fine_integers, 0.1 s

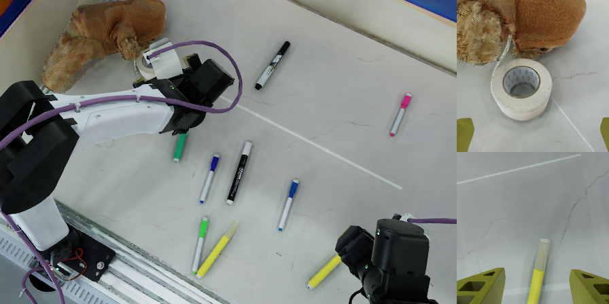R 278 -215 92, 42 2 -91, -18 -98 -10, 49. L 419 311 68, 49 70 -53, 83 -56 4, 93. Camera 148 2 758, 24 13 -96, 48 -88 0
27794,-21526,9201,-29901,3123,-6635,4916,41938,31057,6819,-21239,-11645,-12123,9340

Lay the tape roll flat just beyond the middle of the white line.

23419,-20725,10016,-31152,5452,-2869,4793,41320,32165,5828,-20515,-11570,-11775,9340
